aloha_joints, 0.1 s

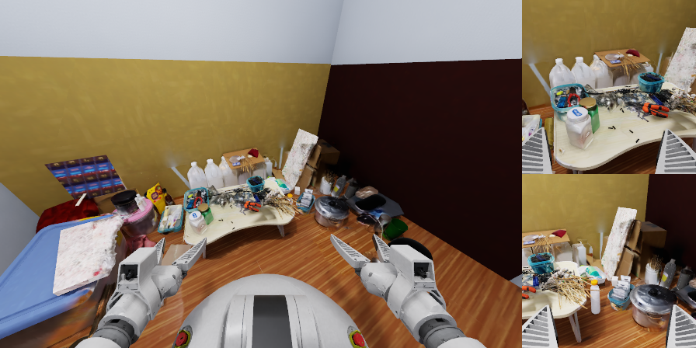R joints -128 4 8 -164 5 -16 6, 336 -262 270, 94 -1 -34, -1 -100 1, 119. L joints 128 -4 -9 -162 -6 16 -5, 334 267 255, 93 2 -37, 2 -100 0, 119. Base. Camera 37 24 706, 84 0 -55, 0 -100 0
[2.226, -0.064, -0.154, -2.834, -0.103, 0.284, -0.093, 0.99, -2.235, 0.069, 0.144, -2.860, 0.086, -0.276, 0.102, 0.99, 0.000, 0.000, 0.000]

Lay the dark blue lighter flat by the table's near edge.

[2.226, -0.064, -0.154, -2.834, -0.103, 0.283, -0.093, 0.99, -2.236, 0.069, 0.144, -2.860, 0.086, -0.276, 0.102, 0.99, 0.009, 0.000, -0.010]
